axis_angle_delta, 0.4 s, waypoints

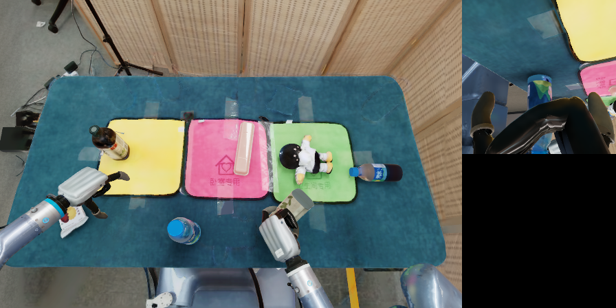R 312 -174 127, 36 -24 -90, 65 76 5, 59, tips -32 92 117, -45 141 135, -48 85 91, -60 85 75, -70 83 58. L 361 314 128, -29 -64 -71, 91 -41 0, 98, tips 37 67 134, 49 159 134, 49 82 87, 57 80 67, 73 82 57. Camera 234 -23 856, 34 1 -94, 1 -100 0

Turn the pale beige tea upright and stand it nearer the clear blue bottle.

right position: 0.0 0.9 0.8; rotation: 0.73 0.68 -0.13 25.0; gripper: 1.3; thumb: 0.0 -0.1 0.1
left position: 0.0 0.0 0.0
